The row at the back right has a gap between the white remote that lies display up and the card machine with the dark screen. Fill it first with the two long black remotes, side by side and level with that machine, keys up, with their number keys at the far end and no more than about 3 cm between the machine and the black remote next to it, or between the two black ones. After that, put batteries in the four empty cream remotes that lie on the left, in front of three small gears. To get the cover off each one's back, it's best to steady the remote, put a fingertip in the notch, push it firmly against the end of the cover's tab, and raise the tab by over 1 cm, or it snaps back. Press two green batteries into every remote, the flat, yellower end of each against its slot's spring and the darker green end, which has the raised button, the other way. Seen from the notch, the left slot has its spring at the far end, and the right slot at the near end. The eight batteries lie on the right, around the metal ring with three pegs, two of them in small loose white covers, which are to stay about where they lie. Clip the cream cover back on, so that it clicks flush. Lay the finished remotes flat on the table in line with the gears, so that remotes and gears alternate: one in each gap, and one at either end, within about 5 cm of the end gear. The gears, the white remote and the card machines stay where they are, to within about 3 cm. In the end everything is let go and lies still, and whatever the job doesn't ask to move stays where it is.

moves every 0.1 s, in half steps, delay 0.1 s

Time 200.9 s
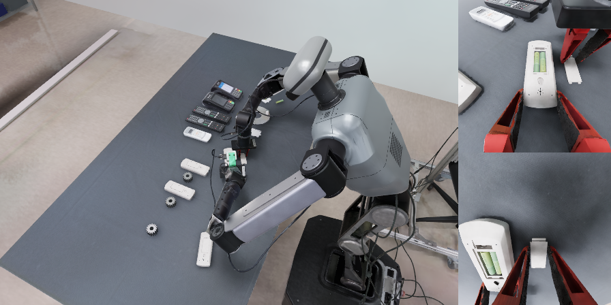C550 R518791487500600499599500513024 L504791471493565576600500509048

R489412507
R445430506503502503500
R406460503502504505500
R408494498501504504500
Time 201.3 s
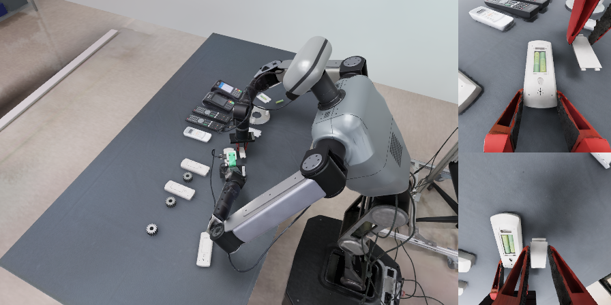C550 R511781489501600500600499509024 L504791471493565576600500509048

R434510483499502502500
R467518486
R491522489
R503514492
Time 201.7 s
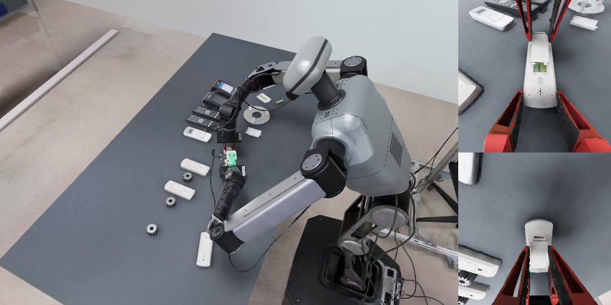C550 R502783488500600500600500508024 L504791471493565576600500509048

R502506494
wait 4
R501504496
R502510494
R504512495
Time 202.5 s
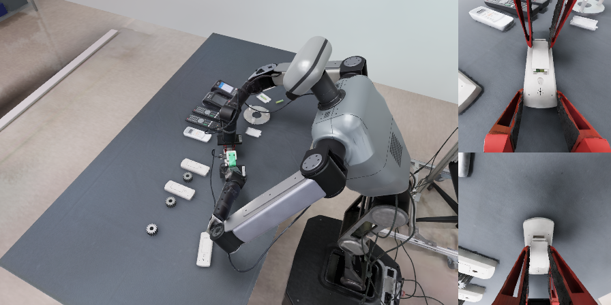C550 R502785487500600500600500508024 L504791471493565576600500509048

R505512498
R503510499
R503510499
R504510499
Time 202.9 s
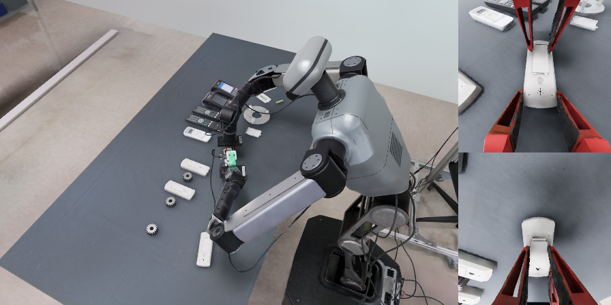C550 R502786487500600500600500508024 L504791471493565576600500509048

R504510499
R504510499
R504508499
R504506499
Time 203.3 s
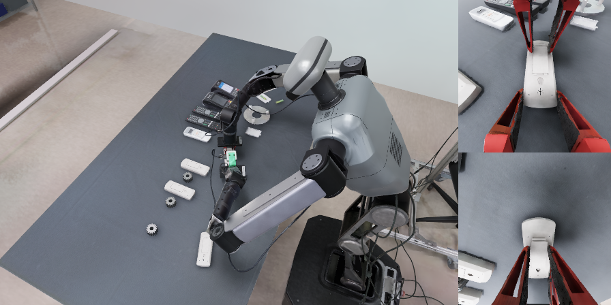C550 R502787487500600500600500509024 L504791471493565576600500509048

R504506499
R503504499
R503502499
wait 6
R503502499500498500514
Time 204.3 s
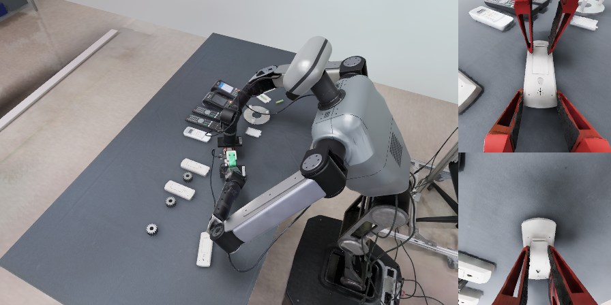C550 R502787487500600500600500509024 L504791471493565576600500509048

R503502499500498500510
R504502501500498500505
R504502499
hold
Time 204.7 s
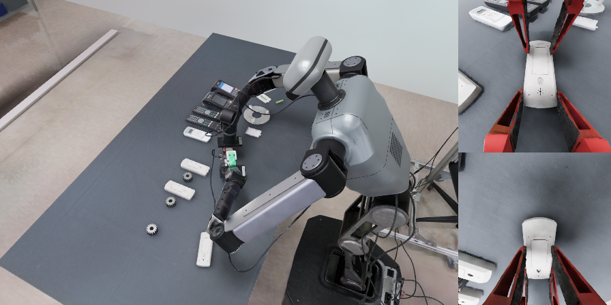C550 R502787487499600500600501509034 L504791471493565576600500509048

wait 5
R501490504
R498478506501500498500
R497472509
R488466517
R483472517
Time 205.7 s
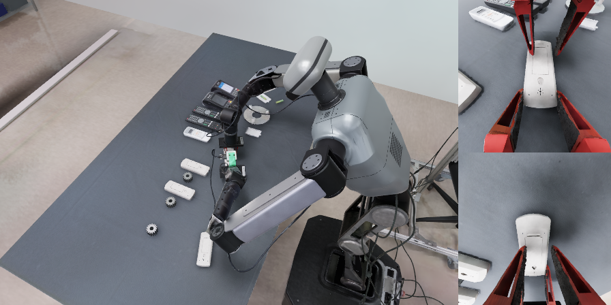C550 R504785486503600499600498509034 L504791471493565576600500509048

R484478516502498505500
R486484510
R487484508
R487484508
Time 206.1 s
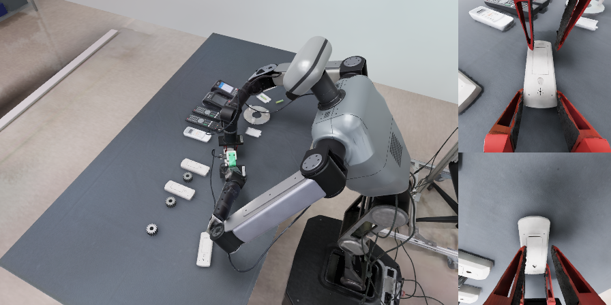C550 R504785487502600499600498509034 L504791471493565576600500509048

R487484508
R489488507
R494494504
R497498503
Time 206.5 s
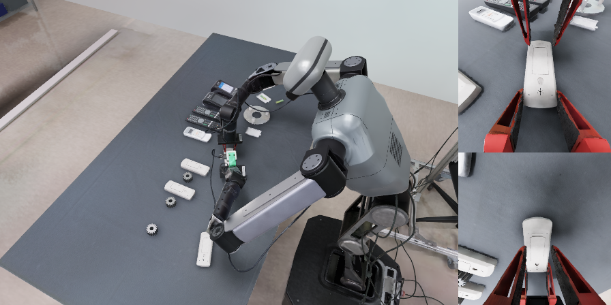C550 R502783488501600499600499510034 L504791471493565576600500509048

hold
hold
R497492509500500500511
R497484520500500500511
R495470551496502501507
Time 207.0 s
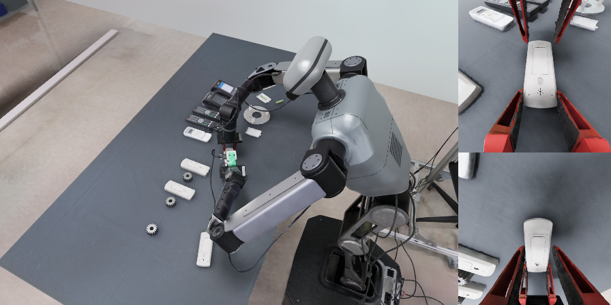C550 R502782489501600500599499510043 L504791471493565576600500509048

R495462576494502500500
R492466590493506502500 L499484502
R493476588491506501500 L499470502
R497486563492504499500 L497442501
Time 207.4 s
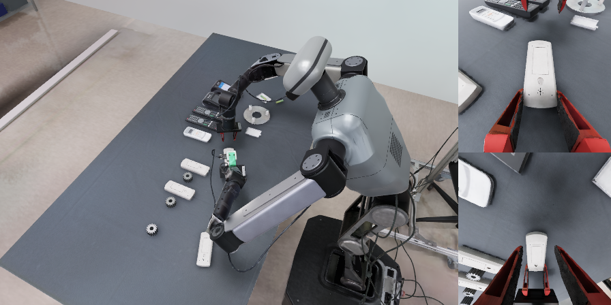C550 R502776501501600493599500511044 L504790471493566575600500510048

R499492544494506498500 L493424495502498501490
R499496521 L458438462501482503490
R498498506 L429460429501468503490
L406488398499460504490
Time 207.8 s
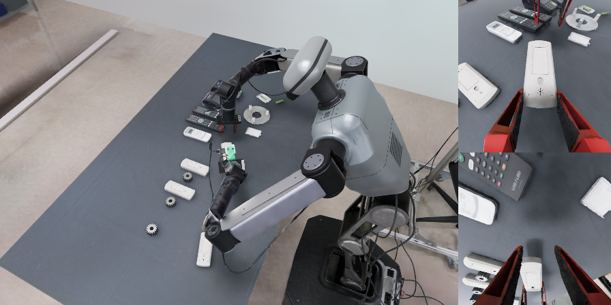C550 R502775508501600491600499508044 L499778466485564575598499520048

L402498387499456504490
L402500387499454502490
L407500389497456501490
L405498389497456503490
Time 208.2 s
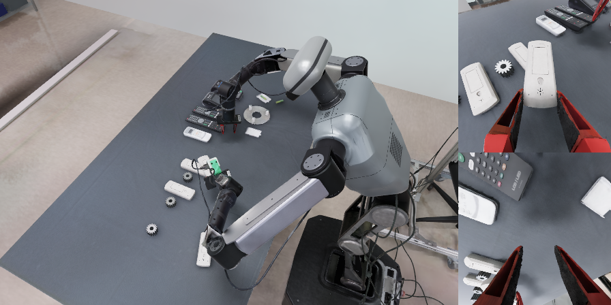C550 R502775508501600491600499508044 L480778446463565567587499549048

L401496389499456504490
L399494389499456504490
L397494388497454503490
L400494391497456503490
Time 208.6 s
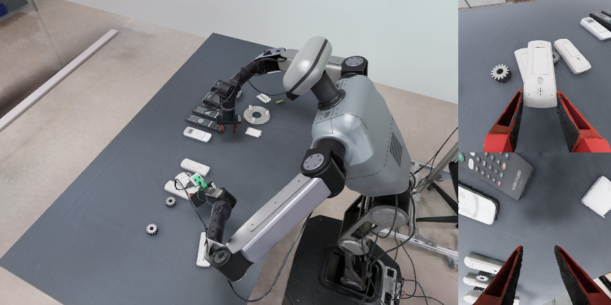C550 R501775508501600491600499508044 L463779425445565552568499574048

L405494395499458504490
L417500410499462504490
L426506421498468506490
L456522455499482504490
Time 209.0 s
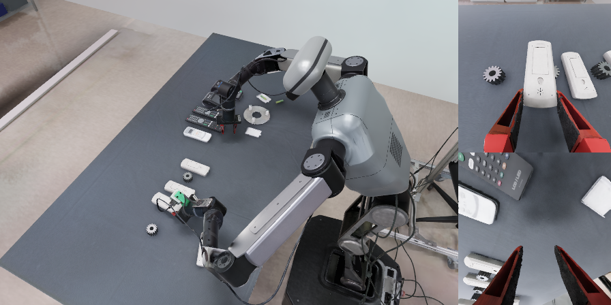C550 R501775508501600491600499508044 L447780408433565536546499589048

L481538481499494502490
L499548496
L504548506
L503536510
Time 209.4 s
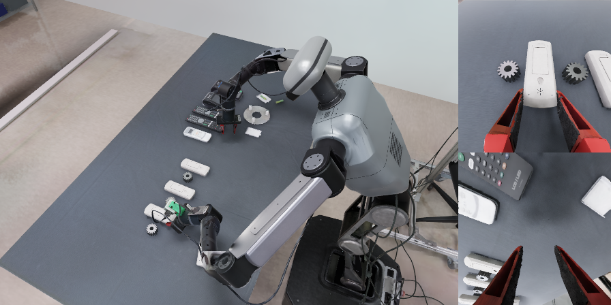C550 R501775508501600491600499508044 L445787404431565532543501590048

L500526506
L500512506
L499504504
L499500504
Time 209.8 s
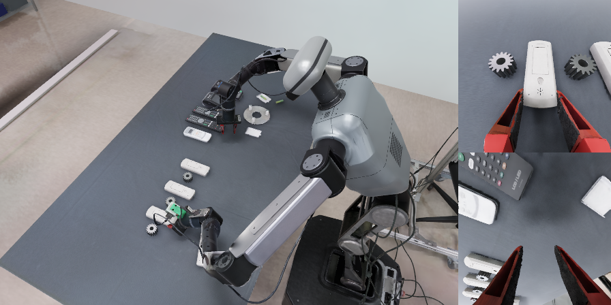C550 R501775508501600491600499508044 L445791404431565532543501590048

L499498504
L499498504
L499498504
L499498504
hold
L499500502500500500518
L499500502500500500518
L498500499500500500516
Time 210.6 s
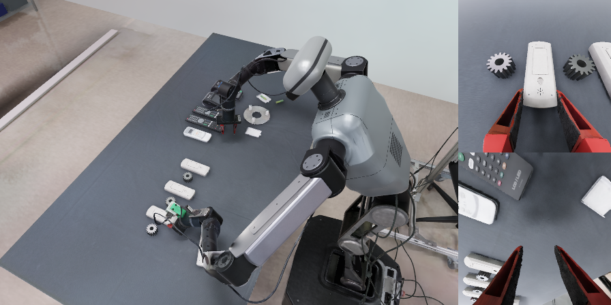C550 R501775508501600491600499508044 L445790405431564533543501590063

hold
hold
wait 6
L503488497
L505476493
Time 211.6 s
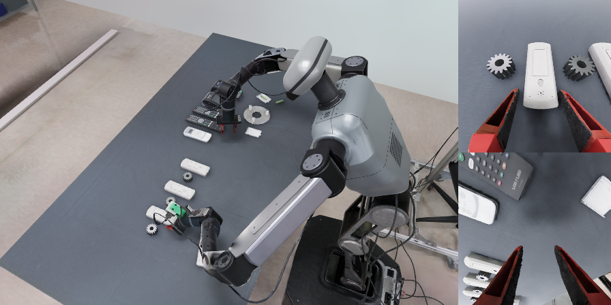C550 R501775508501600491600499508044 L445790405431564533543501590065

L511454493
L512440485
L529436466492516493500
L544440446489536483500
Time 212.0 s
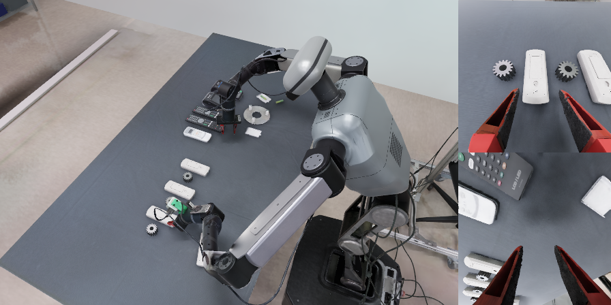C550 R501775508501600491600499508044 L449781405435567536549501587065

L547458415483548477500
L542476396477554475500
L547486396479558480500
L547486396485560488500
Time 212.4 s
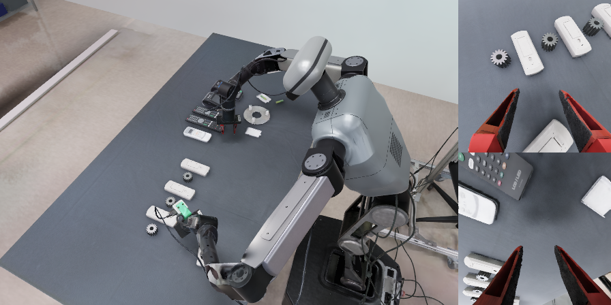C550 R501775508501600491600499508044 L462777391467582547583501556065

L553490396503558499500
L556490399518560504500
L561498396526560505500
L564498395533562503500
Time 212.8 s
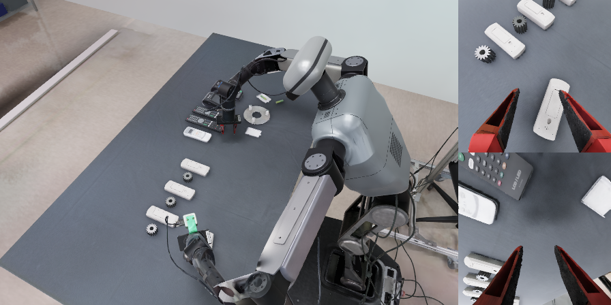C550 R501775508501600491600499508044 L472775377489579560598500518065

L551512414532552500500
L538524433530540500500
L519530462517518500500
L510532491504502495500
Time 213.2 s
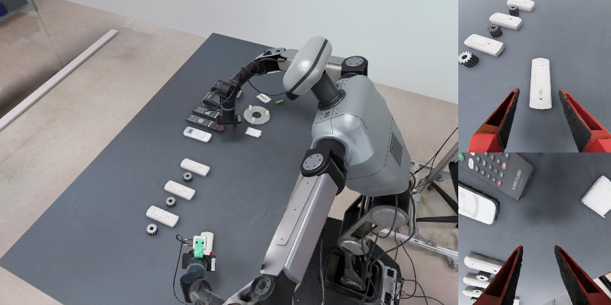C550 R501775508501600491600499508044 L478778363505569572600501491065

L507518509
L505508504
L504502501
L504502501
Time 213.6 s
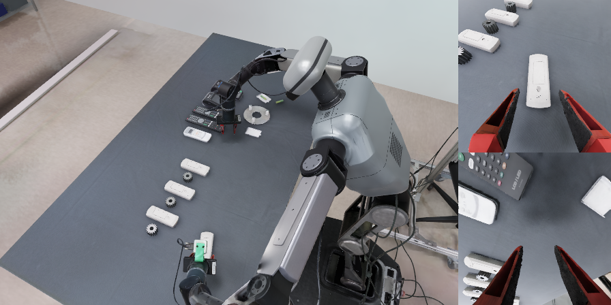C550 R501775508501600491600499508044 L479780365507568573600500491065

L504502501
L504502501
L504502501
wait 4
L500512500
L499526497500498500500
L499542497
L500550500
L501542503
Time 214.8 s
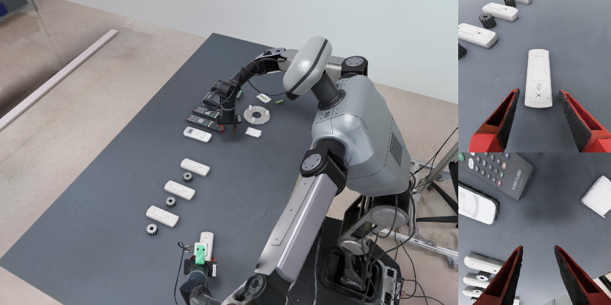C550 R501775508501600491600499508044 L479787364506568573600500491065

L501532503
L500516500
L499506497
hold
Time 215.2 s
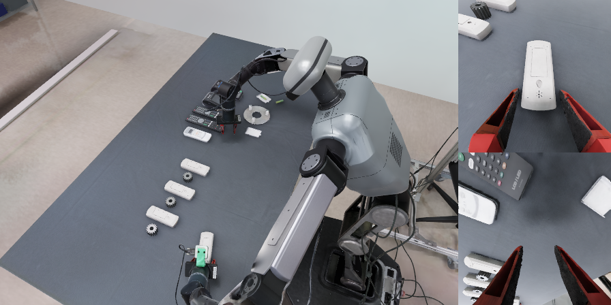C550 R501775508501600491600499508044 L479790365507568573600499491065

hold
L498500499500498500460
L498500499500498500460
L499500497500500500460
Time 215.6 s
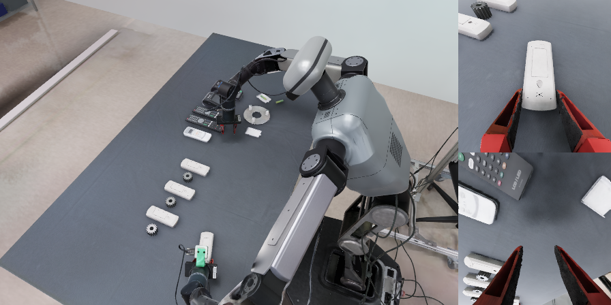C550 R501775508501600491600499508044 L479790365506568573600499492048

L501500498499500502460
L499502497497500501460
L501502498498500499460
hold
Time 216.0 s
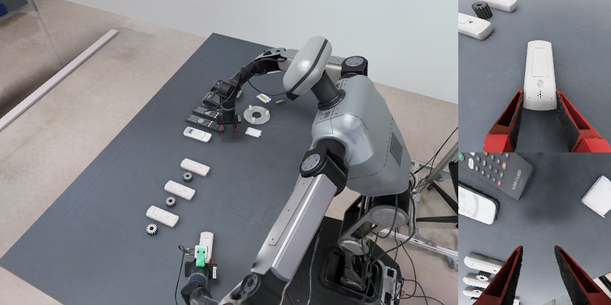C550 R501775508501600491600499508044 L479790365506568573600499492048

hold
hold
hold
L500488500
L500474500
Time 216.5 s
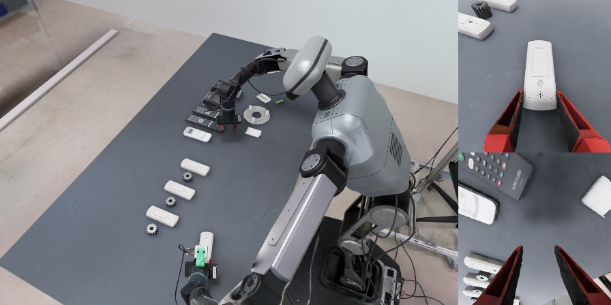C550 R501775508501600491600499508044 L479790365507569573600499492048

L502448507
L497426509
L505440553503496503490
L517462593503494503490
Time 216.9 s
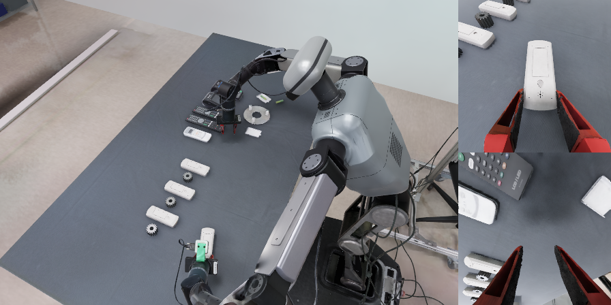C550 R501775508501600491600499508044 L480782367505570571600499494048

L531480625
L534486635506500500490
L534490639506498500490
L538490640
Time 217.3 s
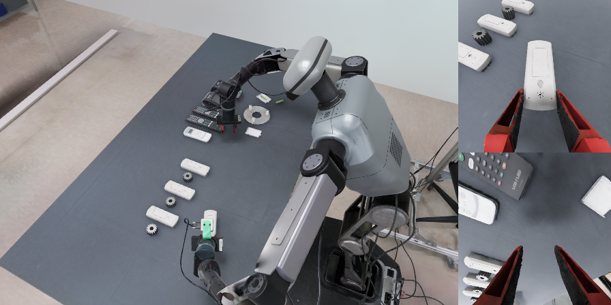C550 R501775508501600491600499508044 L485781390501570571600499499048

L536490640506502500490
L536490642506500502490
L537490642
L540490641504504501490
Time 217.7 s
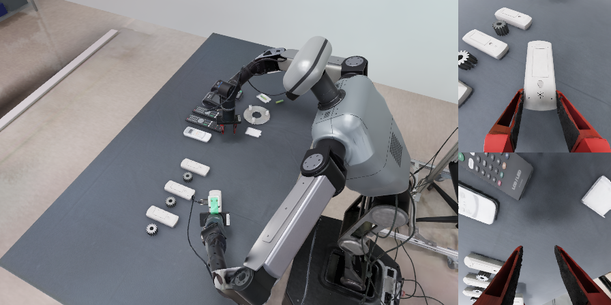C550 R501775508501600491600499508044 L490781414498570572600500503048

L538492640504502501490
L539490643504502501490
L541490643504502499490
L542488646504500499490
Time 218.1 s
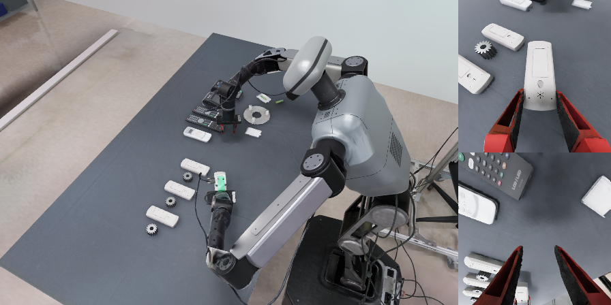C550 R501775508501600491600499508044 L495781437495570571600500507048

L541490639
L541490637504502499490
L536498621503500499490
L532504604502498501490
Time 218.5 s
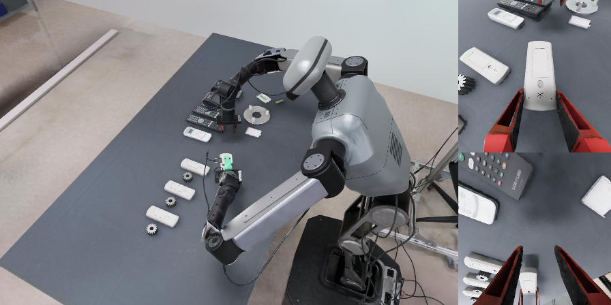C550 R501775508501600491600499508044 L501781461494569572600500509048

L524520570
L519536543
L511546517
L504544506
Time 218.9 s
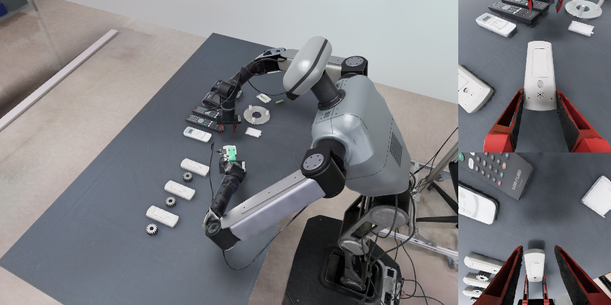C550 R501775508501600491600499508044 L503787470492569572600501510048

L505532504
L505522504
L506512502
L503510499
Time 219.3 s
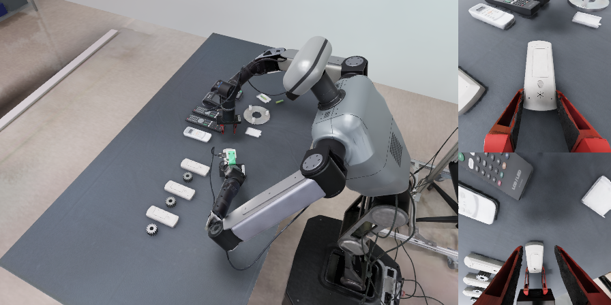C550 R501775508501600491600499508044 L504790471493567573600501509048

L503508499
L503506499
L503506499
L503506497
L503506499
L501506496
L501506496
L501506496
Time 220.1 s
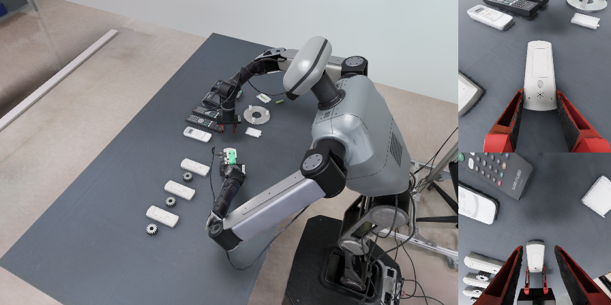C550 R501775508501600491600499508044 L504790472493567574600501508048

L499506496
R502502488502500501500 L499506496
R502504475 L501504496
R501504448504498501500 L501504496
R500504426506496500500 L499504496
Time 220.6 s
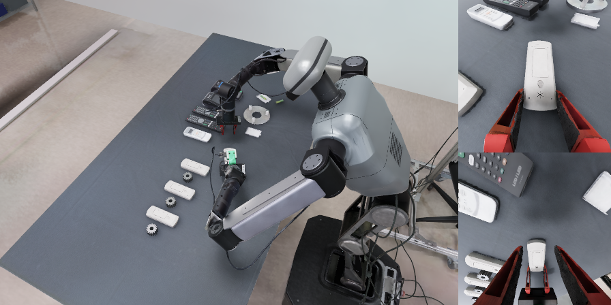C550 R501775505500600493600500506044 L504790472493567573600501509048

R500516426504494499500 L499504496
R500528439 L501504496
R504530465 L501504496
R505528487 L501504496
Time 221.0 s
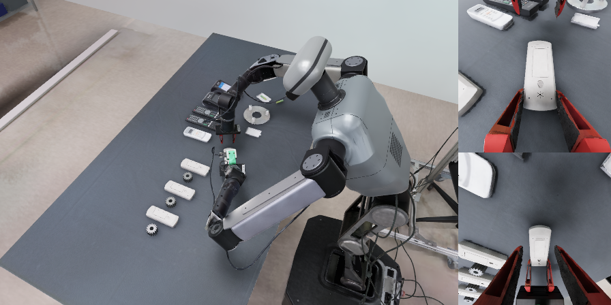C550 R500778493500600494600500510044 L504790472493567573600501509048

R503518499 L499504496
R502510501 L501504496
R502504501 L501504496
R501504503 L501504498
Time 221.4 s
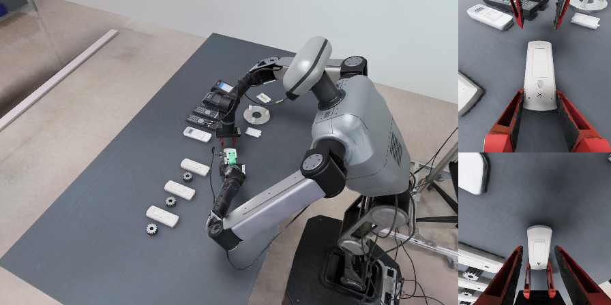C550 R501779493501600494600500509044 L504790472493568573600501509048

R501504503 L501504496
L499504496
L501504496
L501504498
L501504496
R490506503502500501500 L499504496
R480512504506500500500 L499504496
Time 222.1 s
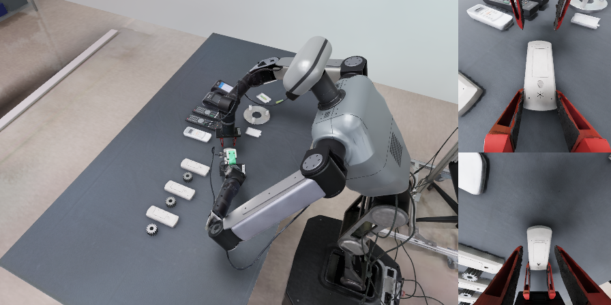C550 R500780494501600495600500509044 L504790472493568573600501509048

R472524503508500501500 L501504496
R467532493508498501500 L501504498
R481532489 L501504498
R494528485 L501504496
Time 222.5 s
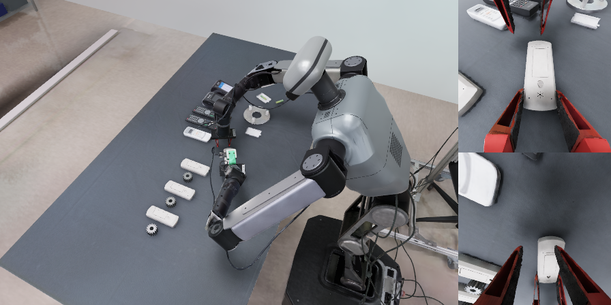C550 R494785496500600501600500508044 L504790472493568573600501509048

R503518484 L499504496
R503512484 L499504496
R503504480 L501504498
R502500477 L501504498
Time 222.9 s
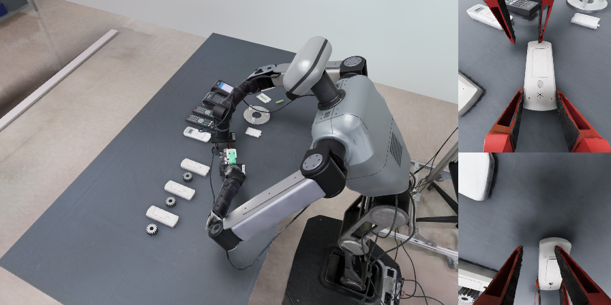C550 R495788493500600501600500509044 L504790472493568573600501509048

R501498479 L501504496
R500498481 L501504496
R501500484 L499504496
R501500484 L501504496
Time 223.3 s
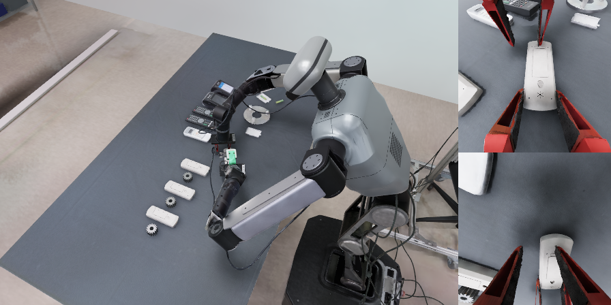C550 R495788492500600502600500509044 L504790472493568573600501509048

R501500484 L501504496
R501500485 L501504498
R501500485 L501504496
R501500485 L499504496
R503500486 L501504496
R503500486 L501504498
R502500488 L501504498
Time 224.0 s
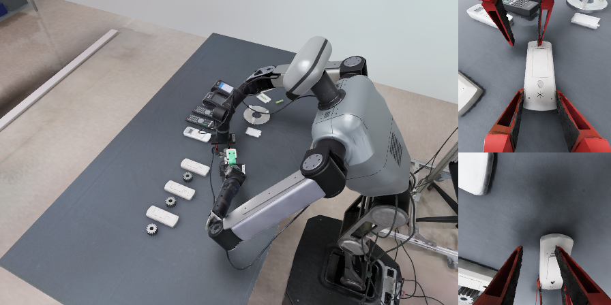C550 R495788492500600502600500508044 L504790472493568573600501509048

R502500488 L501504496
R502500488 L501504496
R502500488 L501504496
R501494492 L501504498
R500490494 L501504498
R500486494 L499504496
R500482494 L501504498
R502482494 L501504498
R501482496 L501504498
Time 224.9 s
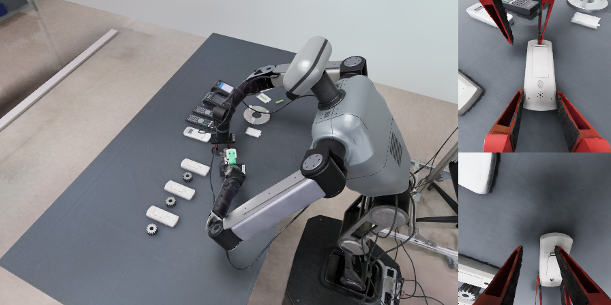C550 R495786492500600502600500509044 L504790472493568573600501509048

R499488504 L501504498
R498492512 L501504498
R497494520 L501504498
R496496528 L501504498
